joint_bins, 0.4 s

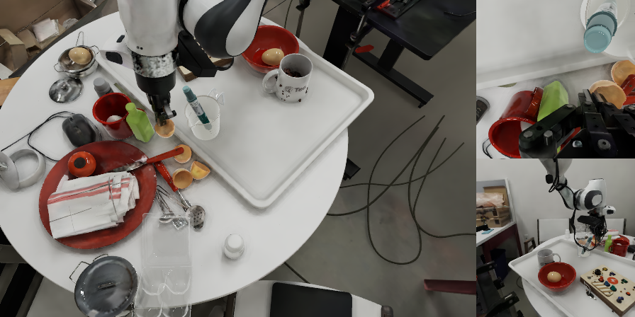R joints 1 65 -5 -70 5 144 6, 780 -25 87, 16 -1 -99, 17 98 2, 5. Camera 920 393 684, -31 -34 -89, -75 66 0

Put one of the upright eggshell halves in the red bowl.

136 77 118 92 128 106 144 1
